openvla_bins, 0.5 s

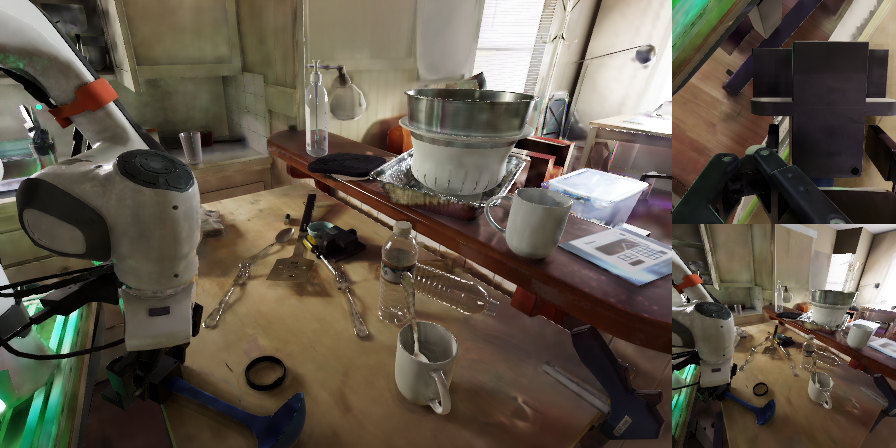R -261 224 538, -25 81 53, 39 -41 82, 63. Camera 474, 1 -89 -45

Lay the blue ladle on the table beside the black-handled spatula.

128 128 128 128 128 127 60
